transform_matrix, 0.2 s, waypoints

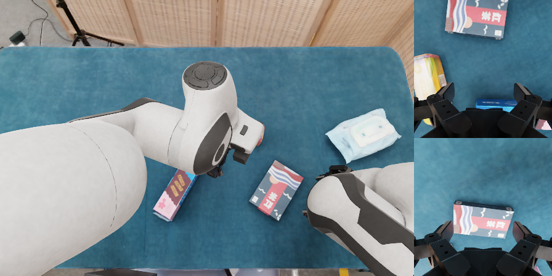R 325 -235 124, 11 25 -96, -94 35 -1, 85. L 392 -13 140, -7 -17 -98, -94 34 1, 85. Camera 157 4 855, 36 5 -93, 13 -99 0
right matrix: -0.329 -0.938 0.109 0.325 -0.903 0.346 0.254 -0.235 -0.276 -0.015 -0.961 0.124; gripper: 0.085
left matrix: -0.336 -0.939 -0.072 0.392 -0.924 0.344 -0.170 -0.013 0.184 0.010 -0.983 0.140; gripper: 0.085

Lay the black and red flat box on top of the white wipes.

right matrix: -0.356 -0.925 0.132 0.325 -0.883 0.380 0.276 -0.233 -0.305 -0.019 -0.952 0.104
left matrix: -0.367 -0.926 -0.084 0.395 -0.906 0.376 -0.193 -0.041 0.210 0.005 -0.978 0.119
